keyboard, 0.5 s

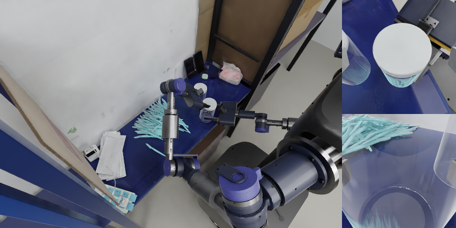R 222 1100 712, -93 27 26, 26 -1 96, 84. L 180 957 700, 67 69 29, 39 0 -92, 90. Camera 1160, 0 84 54, 100 0 0

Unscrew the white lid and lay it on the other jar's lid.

R> x4 L> d19 f23 w4
